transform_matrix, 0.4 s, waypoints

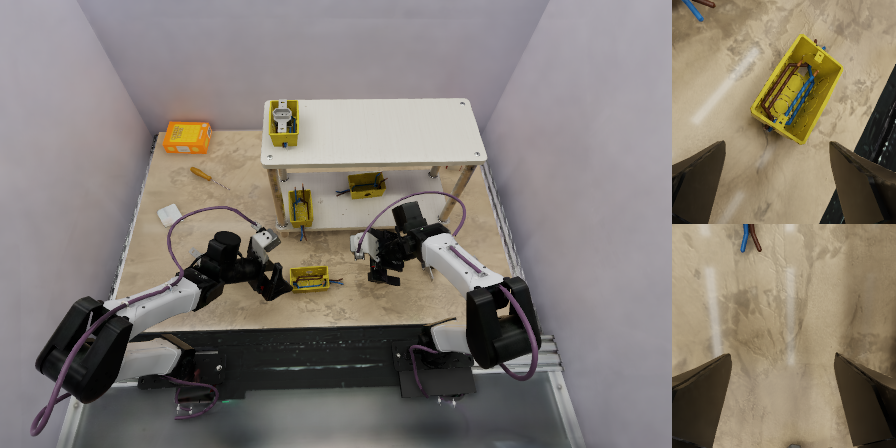R 229 -188 69, 14 56 -81, 99 -5 13, 85. L 208 67 76, 30 -80 -52, -79 -52 33, 86. Camera -166 -26 983, 50 -6 -87, -7 -100 3
right matrix: -0.031 0.990 0.135 0.229 0.824 -0.051 0.564 -0.188 0.566 0.129 -0.815 0.069; gripper: 0.085
left matrix: 0.534 -0.789 0.302 0.208 -0.315 -0.518 -0.796 0.067 0.785 0.330 -0.525 0.076; gripper: 0.086

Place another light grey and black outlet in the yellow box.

right matrix: -0.041 0.998 0.046 0.220 0.986 0.033 0.162 -0.244 0.160 0.052 -0.986 0.069; gripper: 0.086
left matrix: 0.281 -0.943 0.179 0.206 -0.305 -0.264 -0.915 0.073 0.910 0.202 -0.362 0.083
